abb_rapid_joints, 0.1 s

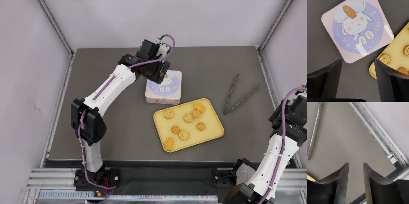R joints -37 47 51 -44 -1 0, 195 -452 198, 60 -45 -66, -60 -80 0, 26. L joints -33 110 108 -48 0 0, 408 37 203, 53 -35 -77, -55 -83 0, 59. Camera -159 13 965, 49 4 -87, 1 -100 -4
T_ROB_R: MoveAbsJ [-37.5,47.0,50.8,-43.9,-0.6,-0.2], vmax, fine, tool0;
T_ROB_R: g_MoveTo 25.9;
T_ROB_L: MoveAbsJ [-33.4,110.0,108.0,-48.1,-0.1,0.0], vmax, fine, tool0;
T_ROB_L: g_MoveTo 59.5;

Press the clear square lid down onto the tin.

Stop;
